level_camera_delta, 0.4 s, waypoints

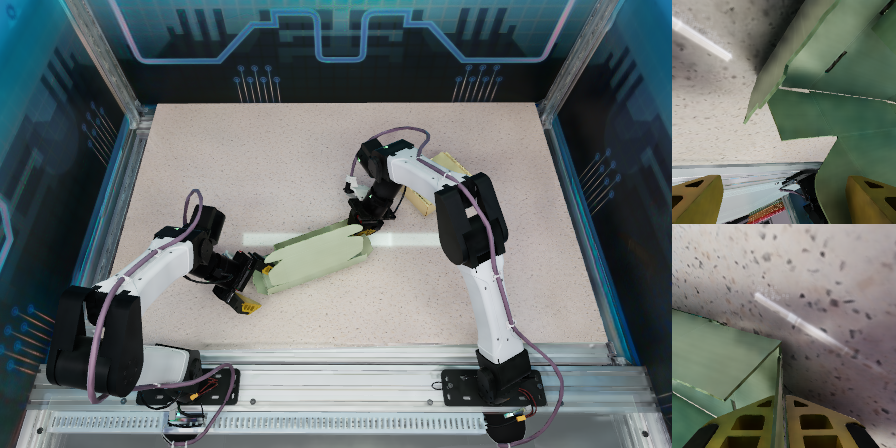R 47 929 512, -40 87 -28, 82 48 32, 1. L -152 879 351, 65 75 -5, 50 -38 78, 63. Camera 946, 0 86 50, 100 0 0

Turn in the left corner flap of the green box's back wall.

R500500500501500501499 L500500497498500500501
